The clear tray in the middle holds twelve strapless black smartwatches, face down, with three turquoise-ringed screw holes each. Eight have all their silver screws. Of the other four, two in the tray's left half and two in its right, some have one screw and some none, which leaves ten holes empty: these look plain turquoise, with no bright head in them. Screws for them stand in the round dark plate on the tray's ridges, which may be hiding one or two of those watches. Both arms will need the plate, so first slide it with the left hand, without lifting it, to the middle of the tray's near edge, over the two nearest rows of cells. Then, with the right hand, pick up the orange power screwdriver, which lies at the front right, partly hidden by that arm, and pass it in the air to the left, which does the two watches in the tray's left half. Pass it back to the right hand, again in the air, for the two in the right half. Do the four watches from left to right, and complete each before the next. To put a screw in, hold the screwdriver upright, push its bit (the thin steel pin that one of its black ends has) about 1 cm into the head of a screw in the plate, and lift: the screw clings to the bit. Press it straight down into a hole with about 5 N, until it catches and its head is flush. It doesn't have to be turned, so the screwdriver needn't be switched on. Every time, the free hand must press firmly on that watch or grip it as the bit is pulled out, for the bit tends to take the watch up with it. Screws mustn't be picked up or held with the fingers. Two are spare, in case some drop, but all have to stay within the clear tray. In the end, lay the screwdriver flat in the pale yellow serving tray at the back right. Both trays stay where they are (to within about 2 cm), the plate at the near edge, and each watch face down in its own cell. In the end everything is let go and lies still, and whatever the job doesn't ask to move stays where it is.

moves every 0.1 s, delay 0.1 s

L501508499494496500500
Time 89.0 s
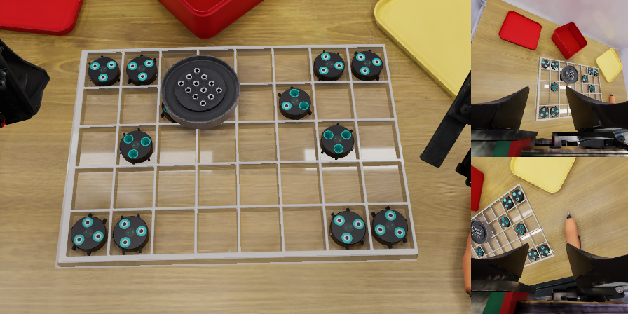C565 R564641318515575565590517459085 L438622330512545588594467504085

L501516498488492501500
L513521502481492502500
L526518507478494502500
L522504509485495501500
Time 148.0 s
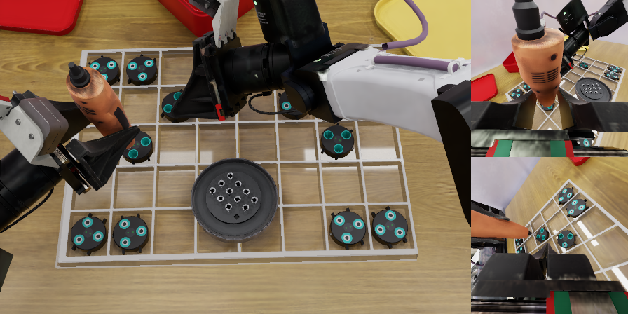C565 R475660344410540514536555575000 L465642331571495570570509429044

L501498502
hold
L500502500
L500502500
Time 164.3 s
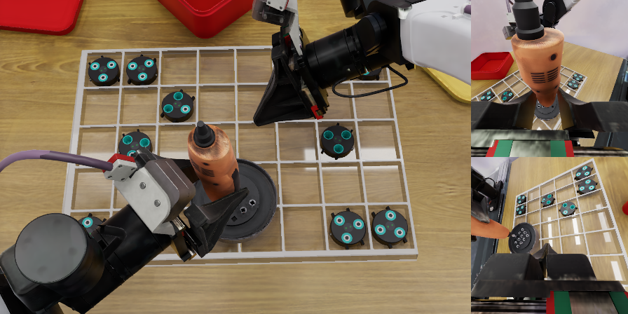C565 R501657338411545489505534594000 L497637309576497565565502424044

R492492517503505504500 L480470513510498493490
R484487523505508507500 L470481522509495496490
R477483527506511509500 L462488528509492498490
R473482527507513510500 L462490527508492499490
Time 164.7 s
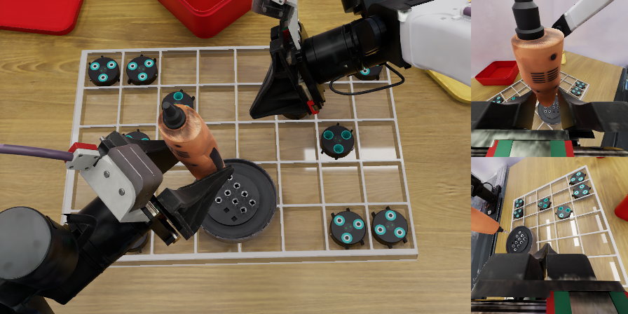C565 R500657341410543494509532594000 L491630314573488567568503427044

R467484519505514512500 L465492525508493499490
R459484510504514513500 L466494525507493499490
R456484504503513514500 L467497525506493500490
R455487500502512513500 L469506525503495502490
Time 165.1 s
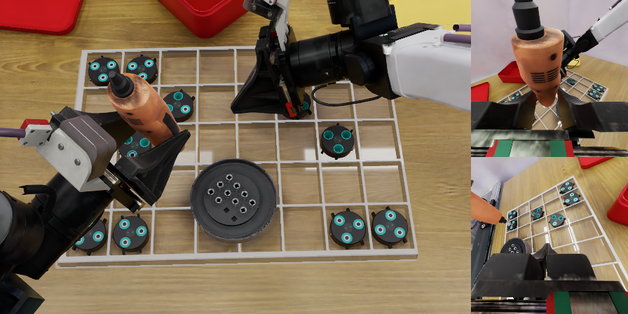C565 R493659344407537504518534592000 L479630323565485574576505435044

R458490500501510512500 L471511523501496503490
R465496499501508510500 L478512519500498502490
R475498501500506507500 L483513516498500502490
R485495504501505505500 L487510513498501501490
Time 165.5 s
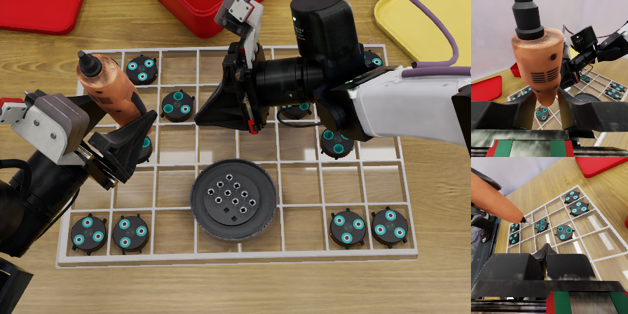C565 R482661341405529510521538590000 L470635331560489579580507441044

R490490507503504504500 L488507513499501501490
R492489507504503504500 L490504513500500500490
R493492505503502503500 L493501512500500499490
R494493503503502502500 L495497512
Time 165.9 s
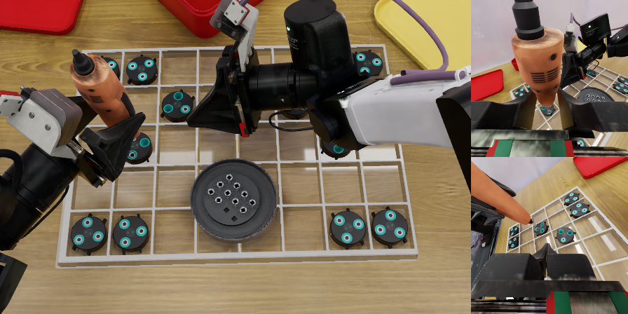C565 R480661341405527512523539589000 L466641333559495580580506441044

R494494502503501502500 L495494512502500498490
R494494502503501502500 L494493513502499498490
R494493502503501502500 L494493513
R495494502 L494494514502499498490
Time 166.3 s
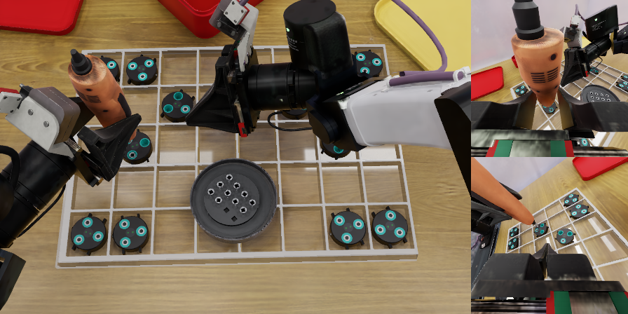C565 R479660342404527513523539589000 L464643334559497581581506441044

R497496502 L495494513
R499497502 L497493511
R500498502 L498490510503499498490
L499489509503500498490
